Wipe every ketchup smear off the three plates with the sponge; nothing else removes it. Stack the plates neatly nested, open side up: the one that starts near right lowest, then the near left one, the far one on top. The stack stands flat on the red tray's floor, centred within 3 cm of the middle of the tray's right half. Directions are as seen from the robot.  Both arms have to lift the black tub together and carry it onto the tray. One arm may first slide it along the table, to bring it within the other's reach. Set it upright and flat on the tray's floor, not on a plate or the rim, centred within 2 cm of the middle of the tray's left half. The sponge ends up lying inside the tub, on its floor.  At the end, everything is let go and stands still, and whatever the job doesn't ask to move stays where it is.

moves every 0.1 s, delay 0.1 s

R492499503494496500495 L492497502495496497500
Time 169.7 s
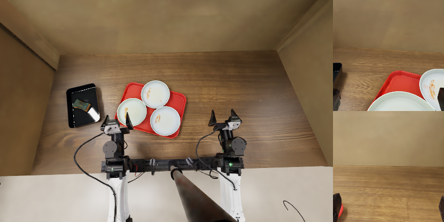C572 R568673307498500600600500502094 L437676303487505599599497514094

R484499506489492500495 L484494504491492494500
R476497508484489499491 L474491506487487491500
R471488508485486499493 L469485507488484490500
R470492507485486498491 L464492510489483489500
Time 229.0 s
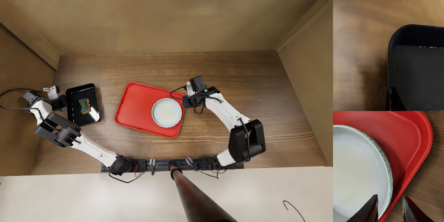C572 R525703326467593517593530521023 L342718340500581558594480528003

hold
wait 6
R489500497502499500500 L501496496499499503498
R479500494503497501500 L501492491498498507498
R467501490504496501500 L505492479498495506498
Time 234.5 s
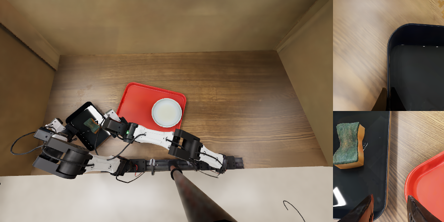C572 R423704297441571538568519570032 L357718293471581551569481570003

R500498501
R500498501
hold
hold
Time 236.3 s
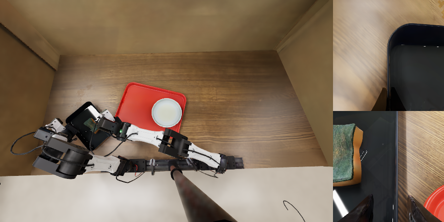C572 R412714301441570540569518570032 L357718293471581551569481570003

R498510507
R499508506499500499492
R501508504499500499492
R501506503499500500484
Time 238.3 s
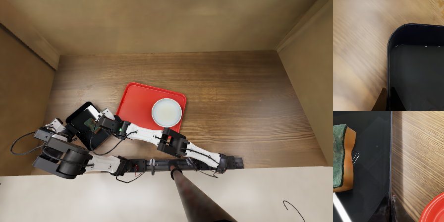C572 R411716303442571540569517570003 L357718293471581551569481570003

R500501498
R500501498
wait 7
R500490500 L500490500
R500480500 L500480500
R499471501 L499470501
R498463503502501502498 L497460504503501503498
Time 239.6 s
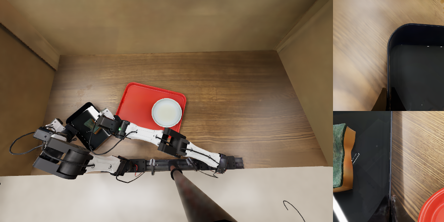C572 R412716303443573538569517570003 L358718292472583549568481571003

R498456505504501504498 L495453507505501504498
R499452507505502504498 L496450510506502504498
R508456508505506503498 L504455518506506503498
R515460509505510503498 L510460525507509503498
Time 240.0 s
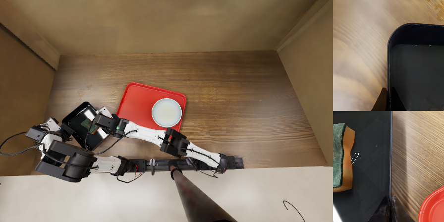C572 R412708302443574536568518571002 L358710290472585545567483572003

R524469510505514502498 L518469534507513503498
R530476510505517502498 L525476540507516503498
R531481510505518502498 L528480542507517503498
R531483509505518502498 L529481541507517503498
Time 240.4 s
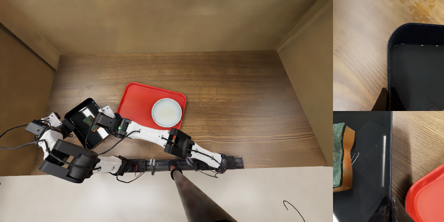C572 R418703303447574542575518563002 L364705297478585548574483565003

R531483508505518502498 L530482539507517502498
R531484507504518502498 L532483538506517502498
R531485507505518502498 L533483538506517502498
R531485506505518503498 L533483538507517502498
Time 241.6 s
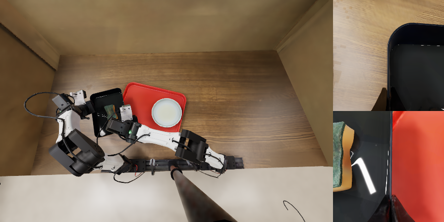C572 R444701306472574562596516524003 L392702325499584554595484526003

R529491508505518502498 L542492537505518498498
R529492508505518501498 L543494536504518497498
R528493509505517501498 L544494535504518497499
R527493510505517502498 L544493535504517497498
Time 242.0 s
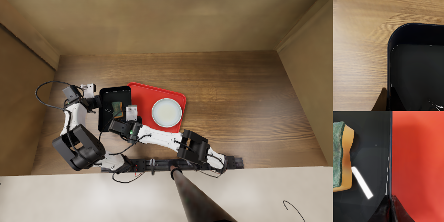C572 R451701307483574566598516508003 L403702334508584554598484510002

R528493510505516501498 L544494535504517497498
R528494511505516500498 L545495534504516496499
R527494511505515500498 L543496532504515496499
R523494511505513500498 L539495528504513496498
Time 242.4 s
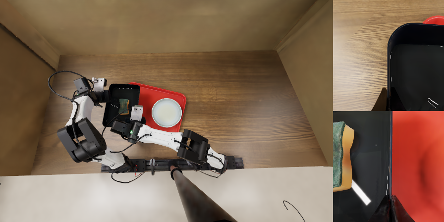C572 R458702309493573568598516492003 L415703343517584552599484494003

R519494511506511501498 L532494525504511496499
R514493510506508501498 L522493519504508497498
R512494510505507500498 L520494518504507497498
R513494509505507500498 L520496517503507496498
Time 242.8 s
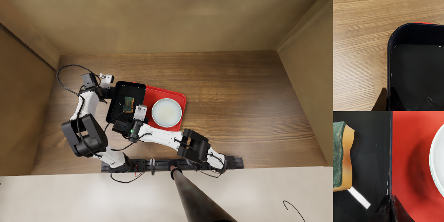C572 R462702310499573568597516484003 L422703347522583551598483486003

R512494510505507500498 L520496517503507496498
R510494510505506500498 L517494517504506497498
R509494510506506500498 L515493516504505497498
R507494510506505501498 L513493515504505498498
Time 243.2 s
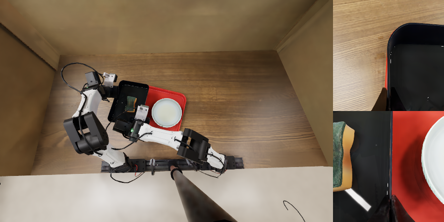C572 R464702310503573568597515480003 L426704349525584549597482482003

R507494510506505501498 L513493516504505498498
R508494510505505500498 L513494516504505497498
R508495510505505500498 L514495515503505497498
R507494509505504500498 L511495513503504497498
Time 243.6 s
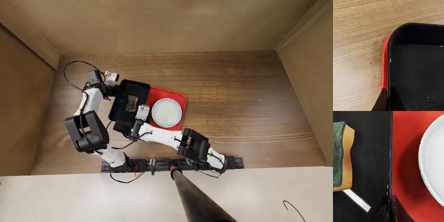C572 R465702310504573568596515477002 L429704351526583548596482479003

R505493509505503500498 L508494512504503498498
R505493508505503500498 L507493511504502498498
R504493508505503500498 L507494511504502497498
R504493509506503500498 L507493511504502497498
R504493508505503500498 L507494511504502498498
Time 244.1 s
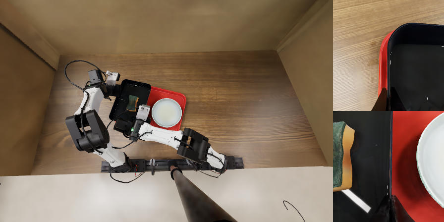C572 R466703310505573568596515476002 L429705351527584548596482478003

R503494506505502500498 L506494510503502498498
R502495504503501500498 L503497507
R501496503 L500499504
R500497502 L499501501
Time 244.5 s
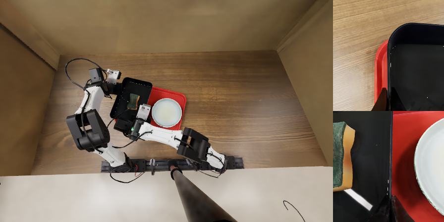C572 R467702312507571570596515475002 L431703354530582550595481475003

R499498501 L498501501
R499498500 L498501500
R499498500 L498501500
L498501500
L498501500
L498501500
L498501500
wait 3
R501509500 L501512499
R502519500501501501498 L503522499
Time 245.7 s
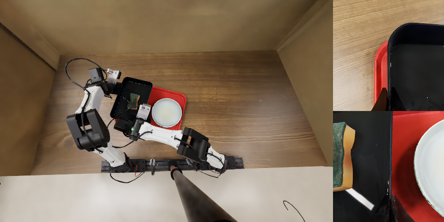C572 R467702313507570571596516475002 L432703354530581550595481474003

R502519498 L503523496
R503522494 L504528493497501500498
R503522494 L504527492497501501498
R503523494 L504528492497501501498
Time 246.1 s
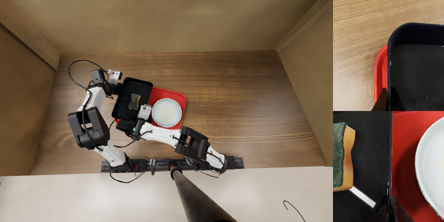C572 R468706314507569572595517475002 L432707356531580552595481474003

R502517493 L503523492497501501498
R501515493 L502520491497501501498
R501514493 L501519491
R501515494 L501520492
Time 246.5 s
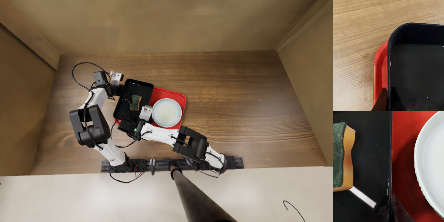C572 R468711314507569572595517475002 L433711356531580551594480474003

R501515494498501500498 L501520491
R501513493 L501518491
R501512493 L501517491
R500513494 L500517491
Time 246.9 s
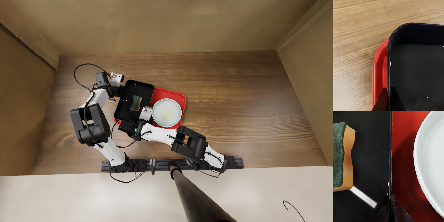C572 R468713314507569572595516474002 L433714356531580551594480473003

R500512494 L500516491
R500509494 L500513491
R500507494 L500511491
R500507494 L500510491
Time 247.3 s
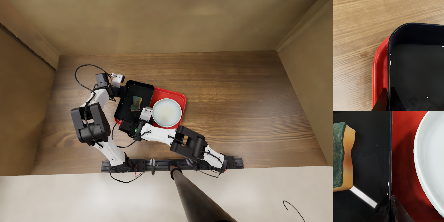C572 R468715314508569572595516474002 L433716356532580551594480473003

R500507494 L500510491
R500507494 L500510491
R500506494 L500510491
R500506494 L500509491
R500504495 L500508492497500501498
R500503496 L500506493
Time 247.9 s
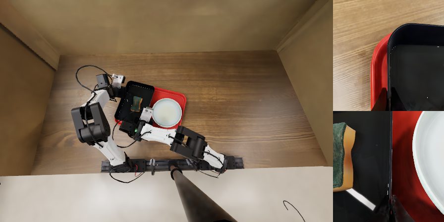C572 R468716313507571571595517473003 L434717355531580551594481472003

R501502498 L500504495
L500503496
L500503496
L501503496
L501502497
L501501498
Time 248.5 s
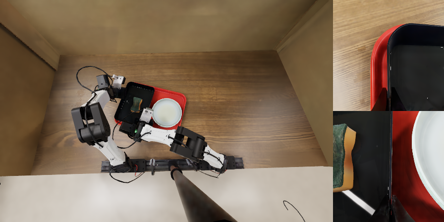C572 R468716312507571570595518473003 L433718354531581550594481473003

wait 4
R500501501501500498526 L501500499500500500527
R500500502500500498526 L501500498500500500526
R500499503500500499516 L499499501501500501516
R501494506 L496493508503500503500
R500483507 L493485508503500503500
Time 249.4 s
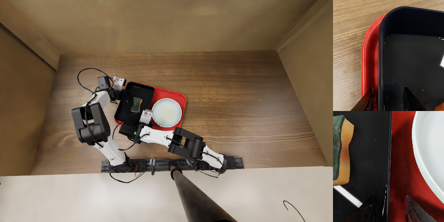C572 R468718311508570571595515474027 L435720352533582547594477474027

R499474507 L490476509503499503500
R496461508 L488463512504500503500
R492449509500501505500 L485452515506500503500
R488437510501501508500 L485442515508500504500
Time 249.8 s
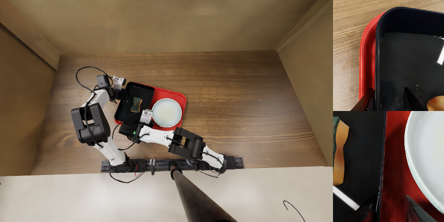C572 R470716311512570570596510474027 L435716351534583544594475475027

R489429509502501509500 L487439513508500504500
R490438509502501510540 L491454511507501503540
R491452509502501511540 L492471511507501503540
R494466508502501509526 L493485508505501503527
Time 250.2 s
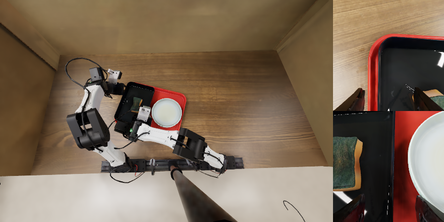C572 R468706311512570570596509474048 L433703353533582546594477475048

R496472507501501507509 L493490505504500503509
R497472507501501507500 L493490505504500503505
R496472507501501507500 L493490505504500503500
R496474507501501507500 L493490505503500503500
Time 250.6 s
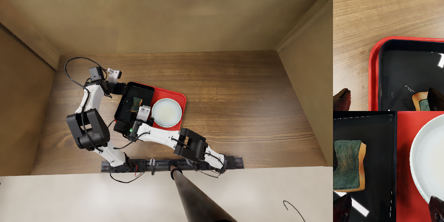C572 R468704311511570571596511474074 L433702353533582547594477474074

R497481505500500505500 L494491505503500502500
R500492503 L496493504
R502501502 L498497501
R502504502
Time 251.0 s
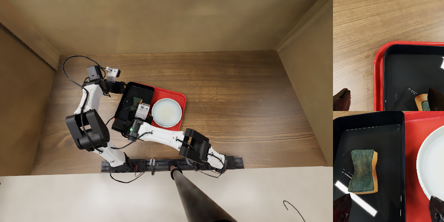C572 R466697312506569572595518475074 L432700355532581549594479473075

R501503501
R501503501
R501502500
R501502500
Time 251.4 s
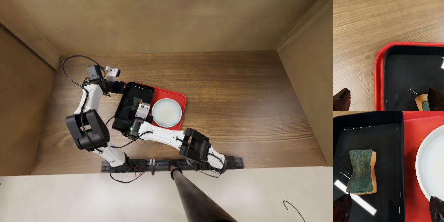C572 R466697312506570571595517474074 L431699355532581550594480473075

R501502500
R501502500
R500502500
R501502500
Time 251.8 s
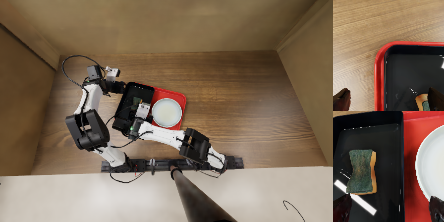C572 R466697313506570571595517474074 L431699355531581549594480473075

R501502500
R501502500
R501502500
R501502500
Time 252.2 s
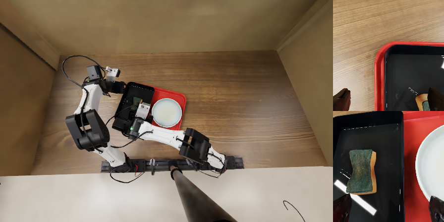C572 R466697313506570571595517474074 L431699355531581549594480473075

R501502500
R501502500
R501502500
R501502500
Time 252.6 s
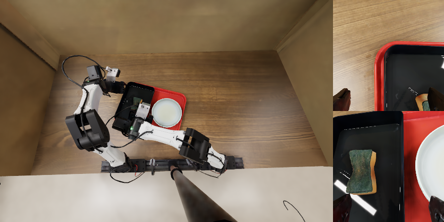C572 R466697313507570571595517474074 L431699355531581549594480473075

R501502500
R501502499
hold
hold
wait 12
done
